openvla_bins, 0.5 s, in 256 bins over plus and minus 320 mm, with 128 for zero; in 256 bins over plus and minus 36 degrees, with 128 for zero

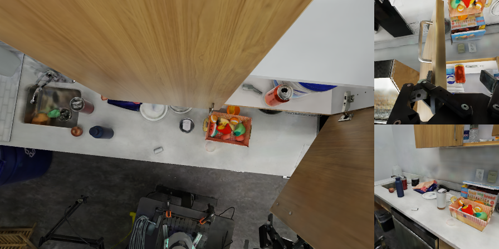R 304 296 670, 28 -67 69, -94 -34 5, 88. Camera 1357, -1 -9 -100

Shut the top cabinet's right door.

90 88 132 128 125 101 254
